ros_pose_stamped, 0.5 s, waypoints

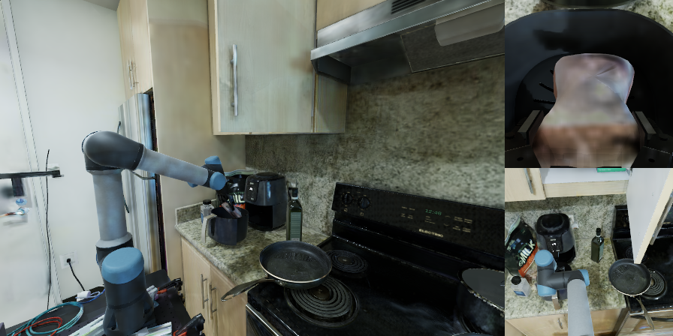R 519 185 180, 32 2 -95, 6 -100 0, 64. Camera -30 -754 568, 60 78 -15, 79 -61 -1
pose: {position: {x: 0.5193, y: 0.1848, z: 0.1795}, orientation: {x: -0.987, y: -0.029, z: -0.160, w: 0.005}}
gripper: {position: 0.0639}

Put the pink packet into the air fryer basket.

pose: {position: {x: 0.5101, y: 0.1838, z: 0.0977}, orientation: {x: -0.992, y: -0.030, z: -0.119, w: 0.003}}
gripper: {position: 0.0244}
